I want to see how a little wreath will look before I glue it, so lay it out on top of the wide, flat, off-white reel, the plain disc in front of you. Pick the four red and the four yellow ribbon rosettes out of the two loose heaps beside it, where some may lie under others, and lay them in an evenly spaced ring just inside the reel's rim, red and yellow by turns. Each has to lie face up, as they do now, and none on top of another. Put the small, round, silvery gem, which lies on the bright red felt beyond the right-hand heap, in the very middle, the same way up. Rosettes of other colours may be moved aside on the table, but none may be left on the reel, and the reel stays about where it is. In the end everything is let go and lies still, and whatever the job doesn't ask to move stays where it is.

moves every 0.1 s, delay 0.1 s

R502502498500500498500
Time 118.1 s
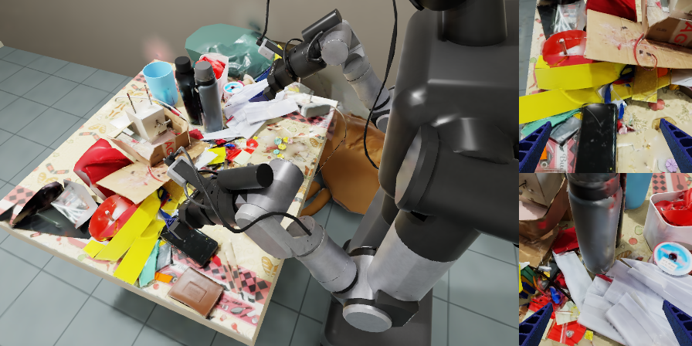C551 R495642444422559519523499597104e597636415 L456641341430559541550500587103e550637292

R503505497499500496500
R506509493498499492500e496495523
R509513491497499488500e493492531
R511517489498499484500
R512519486497499482500
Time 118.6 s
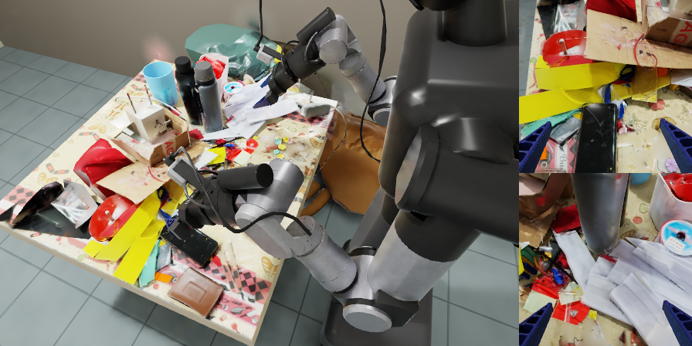C551 R498647441431571516522499597104e594633423 L456641341430559541550500587103e550637292

R513520485496499481500e478489523
R514520485496499481500e485476550
R515521487497498481500
R515521489498498481500
R512518490498499483500e481470534
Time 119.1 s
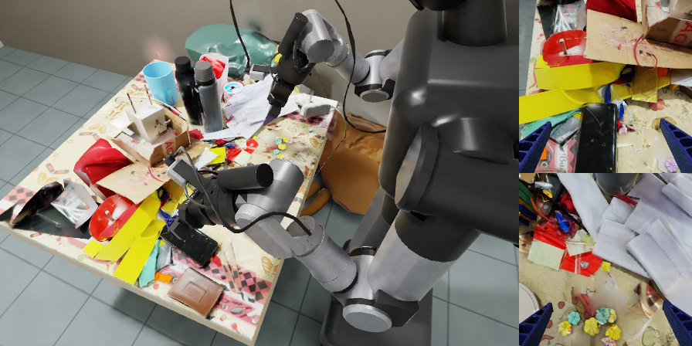C551 R506658433459591509521500598104e585625439 L456641341430559541550500587103e550637292

R511515492498499485500e482475522
R507510495499499490500
R504507498499500494500
R502504498499500497500e496492506
Re498493506
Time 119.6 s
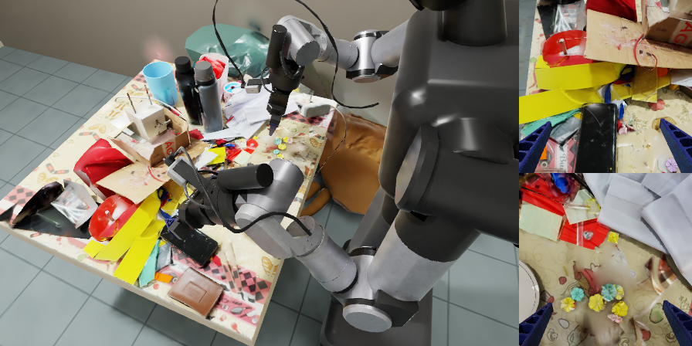C551 R511664429478597505519500598104e578616448 L456641341430559541550500587103e550637292

R500499502
hold
hold
R491501499500496496460
R483502497500492493460
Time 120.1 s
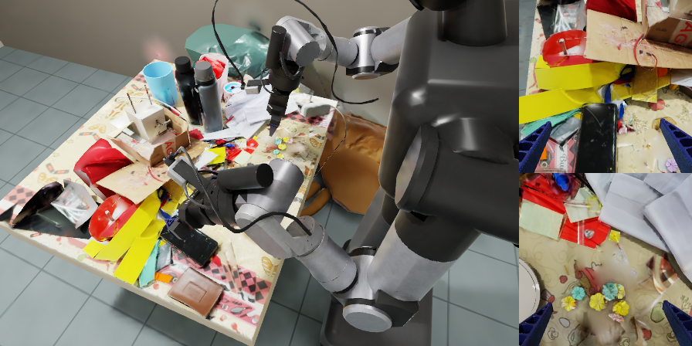C551 R510664429479598505518499598097e576613449 L456641341430559541550500587103e550637292

R471516495499488490460
R465530494499485486460e448474485
R470532495500489487464e452474483
R477527501502492491480
R490515500500496495494
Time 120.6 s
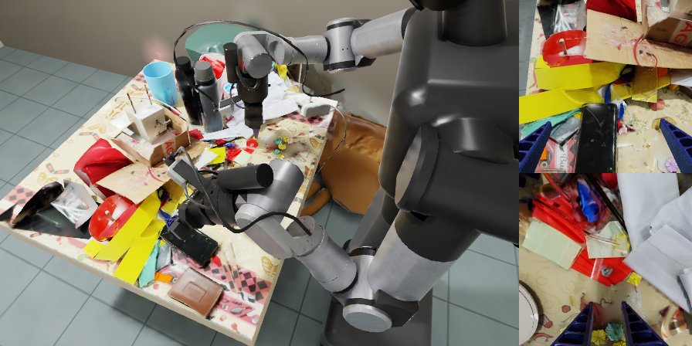C551 R496675426497600501495499600025e557605443 L456641341430559541550500587103e550637292

R497504500
R499500500
hold
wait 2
R500507499
R500513499
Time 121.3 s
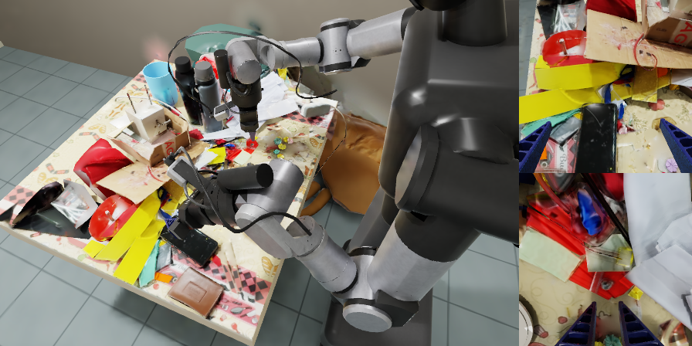C551 R494678426500600501493499600022e553604439 L456641341430559541550500587103e550637292

R502518500
R502519501
R502514501
R502508500
R502503500e499496503
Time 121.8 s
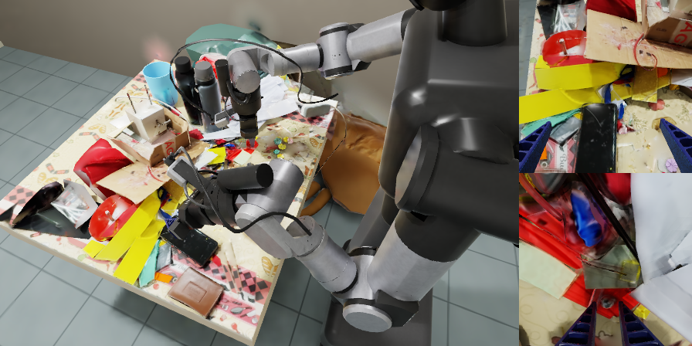C551 R494684426500600500493499600022e553606437 L456641341430559541550500587103e550637292

R502502500e499496503
R502502501
R502502500
R502502500
R502501500
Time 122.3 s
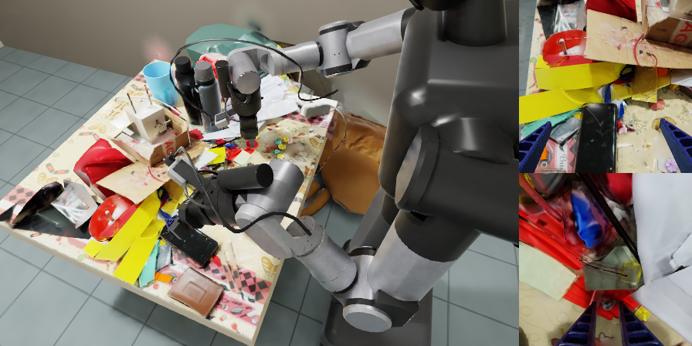C551 R494685426500600501493499600022e552605438 L456641341430559541550500587103e550637292

R502501500
R502502500
R502502500
R502501500500500499486
R502501500500500499486
R501502500500500500492
hold
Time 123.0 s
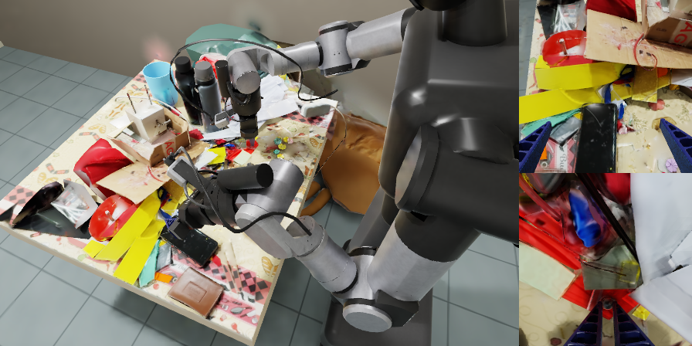C551 R494685426500600501493499600012e552605438 L456641341430559541550500587103e550637292

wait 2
R501496500500500500505
R501492500
R501485497
R500479494
R501480487
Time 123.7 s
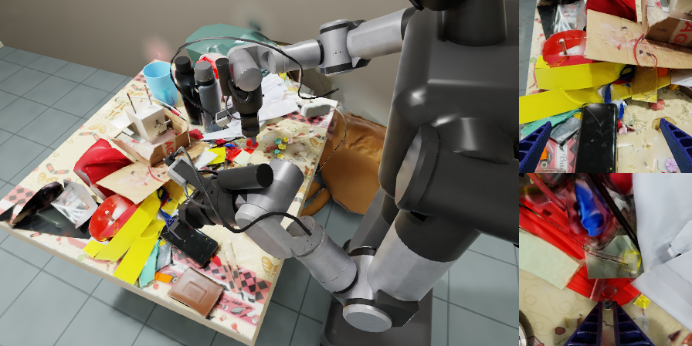C551 R495681425501600501494499600012e553604439 L456641341430559541550500587103e550637292

R503484483e498492505
R502492488e498492504
R499496499
R499498501
R498498501
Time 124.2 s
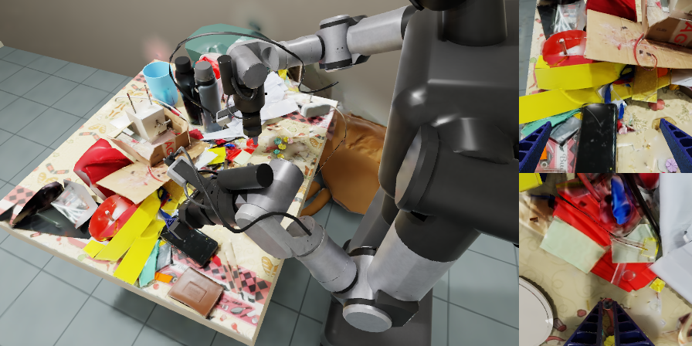C551 R497677420500600501493499600012e553602441 L456641341430559541550500587103e550637292

R498498500
R498498500
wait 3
R504499489
R508499478
R514500459
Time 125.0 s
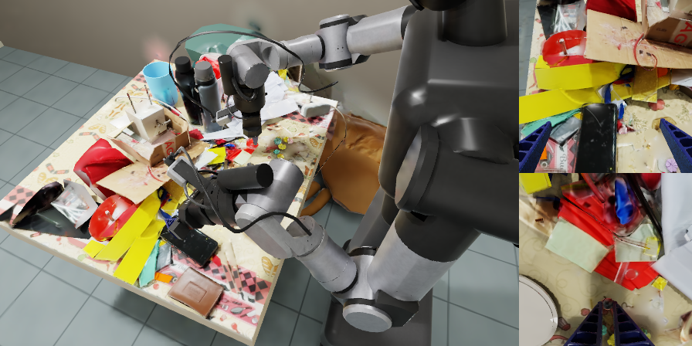C551 R497676417500600501494499600012e552602440 L456641341430559541550500587103e550637292

R518501447e494504488
R519503443e492503486
R517505448
R512508464
R508512480
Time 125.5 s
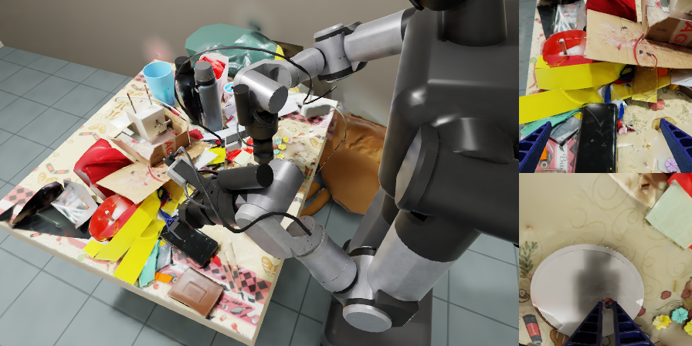C551 R505677393500600501494499600012e550605434 L456641341430559541550500587103e550637292

R504510493e495495499
R502506496e494490503
R498501503
hold
hold
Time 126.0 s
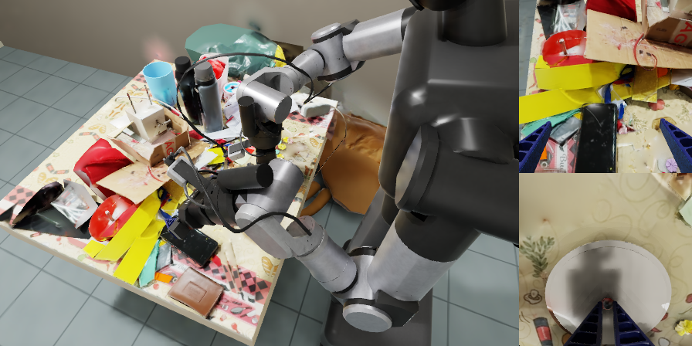C551 R507681389500600501493499600012e549604433 L456641341430559541550500587103e550637292

hold
hold
R500500500500500499520
R500500500500500499520
R500500499500500500513
hold
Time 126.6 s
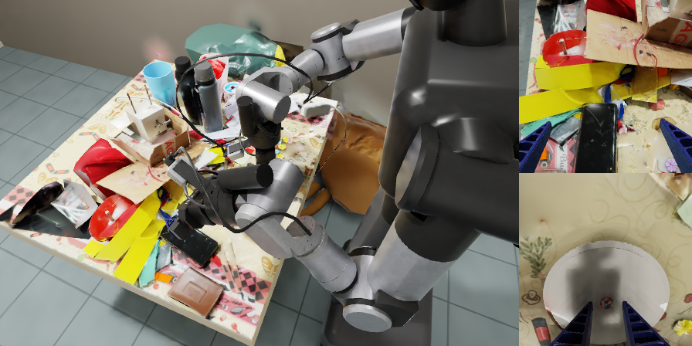C551 R507681390500600501493499600030e549604433 L456641341430559541550500587103e550637292

R501494501
R502489503
R505489515e502486519
R509492526e508484528
R515496541
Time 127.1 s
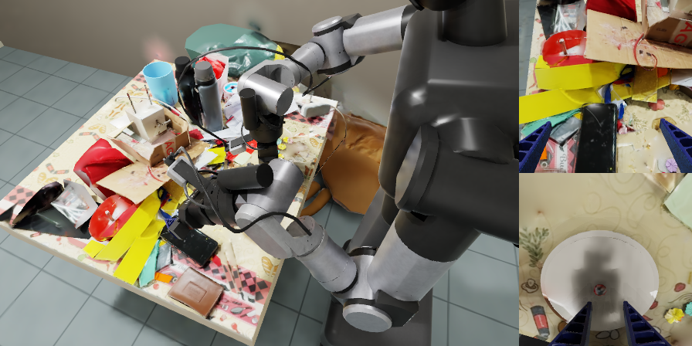C551 R508677394501600500494500600031e550601438 L456641341430559541550500587103e550637292

R520499546
R523501552
R523501552
R521502549
R520502544
